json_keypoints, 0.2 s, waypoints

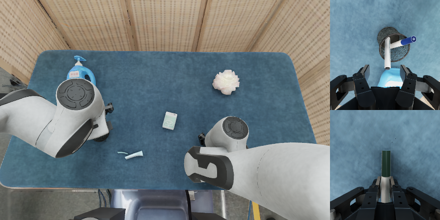R 349 -201 26, -1 2 -100, -77 -64 0, 14. L 425 242 186, 19 25 -95, -44 89 14, 56. Camera 201 -21 832, 37 1 -93, 5 -100 1
{"right": {"points": [350.9, -203.1, 146.4, 362.3, -189.7, 26.4, 336.2, -211.5, 26.4]}, "left": {"points": [402.1, 212.1, 300.4, 408.2, 275.3, 191.7, 441.8, 207.9, 181.1]}}

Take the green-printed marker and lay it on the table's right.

{"right": {"points": [352.0, -204.7, 144.5, 358.0, -196.0, 24.5, 342.3, -209.0, 24.5]}, "left": {"points": [406.6, 214.7, 291.7, 417.0, 281.3, 185.3, 446.1, 211.8, 172.1]}}
